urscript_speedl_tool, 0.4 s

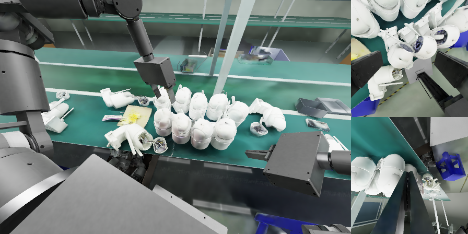R 257 383 178, -41 79 46, -70 5 -71, 0. L -43 321 405, 28 96 -6, 71 -25 -66, 86. Base. Head 27 48. Camera 586, 0 74 67, 100 0 0

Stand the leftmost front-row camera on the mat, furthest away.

speedl(in_tool([-0.209, 0.069, 0.062, -0.12, -0.48, 1.17]), a=5) # right
rq_move(255) # right
speedl(in_tool([-0.035, -0.018, 0.044, 0.29, -0.30, 0.78]), a=5) # left
rq_move(0) # left
set_base([0.000, 0.000, 0.000])
set_head([0.00, 0.00])
